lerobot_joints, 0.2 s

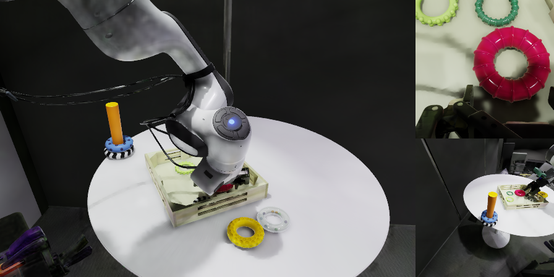R joints -3 40 -5 -111 74 148 58, 643 -43 23, 35 41 -84, 77 -64 0, 88. Camera 183 -484 522, 60 64 -47, 73 -68 0
{"j1.pos": -3.2, "j2.pos": 39.7, "j3.pos": -5.3, "j4.pos": -111.1, "j5.pos": 74.0, "j6.pos": 148.1, "j7.pos": 58.2, "grip.pos": 100}

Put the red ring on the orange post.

{"j1.pos": -2.4, "j2.pos": 41.6, "j3.pos": -5.3, "j4.pos": -109.2, "j5.pos": 73.5, "j6.pos": 148.7, "j7.pos": 60.6, "grip.pos": 100}
